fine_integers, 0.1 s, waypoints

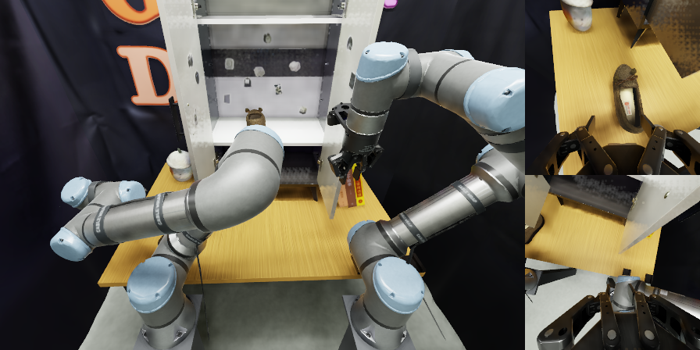R 182 -201 418, 20 -7 -98, 26 -96 13, 38. L 276 448 131, 43 -21 -88, -27 -96 10, 88. Camera -342 28 791, 82 1 -57, 0 -100 0
18202,-20089,41836,29976,4218,2952,3807,27555,44823,13129,28725,-3539,6903,8757

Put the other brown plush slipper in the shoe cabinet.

18166,-20103,41857,29946,4190,2988,3796,27227,43989,11702,28670,-3613,6930,8760
